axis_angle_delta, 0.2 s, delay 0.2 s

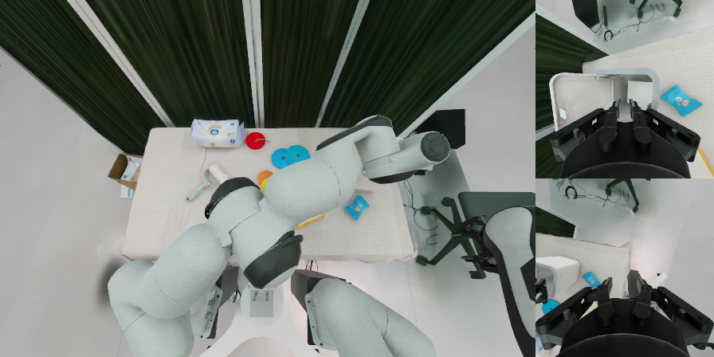R 189 -545 300, 0 0 -100, -98 -22 0, 50. L 491 -421 179, 33 -14 -94, -94 9 -34, 19. Camera 129 -9 889, 36 2 -93, 5 -100 0

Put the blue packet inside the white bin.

right position: 0.0 0.0 0.0; rotation: 0.21 -0.31 -0.93 0.1; gripper: 5.0
left position: -6.9 0.7 2.7; rotation: -0.74 0.20 0.64 14.9; gripper: 7.6
